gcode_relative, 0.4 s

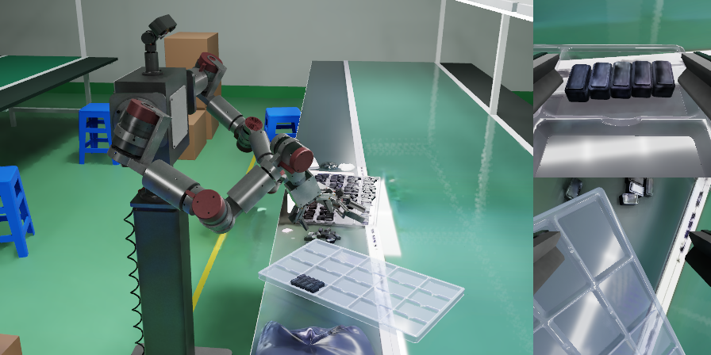R 503 -207 127, 29 49 -82, 78 37 50, 81. L 661 66 28, 91 -10 -41, -10 -99 1, 77. Camera 518 -1835 856, -10 93 -34, 99 11 0

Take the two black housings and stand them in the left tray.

T1 G91 G1 X0.0 Y0.0 Z0.0 A0.0 B0.0 C0.0 S82.6
T2 G91 G1 X2.2 Y3.2 Z15.1 A0.0 B0.0 C-0.1 S76.5
